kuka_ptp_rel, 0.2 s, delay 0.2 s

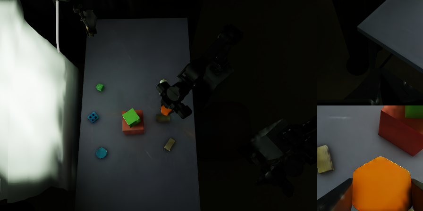R joints 7 91 80 -45 4 7, 408 -215 184, 56 -1 -83, -3 -100 -1, 42. L joints 1 71 73 -44 0 0, 356 254 269, 76 1 -65, 1 -100 -1, 0. Camera 656 16 1297, -20 -23 -95, -76 65 0

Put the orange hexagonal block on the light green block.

R: PTP_REL {A1 -3.27, A2 9.53, A3 11.32, A4 -1.69, A5 -1.15, A6 -1.64}
R: GRIP(29.3)
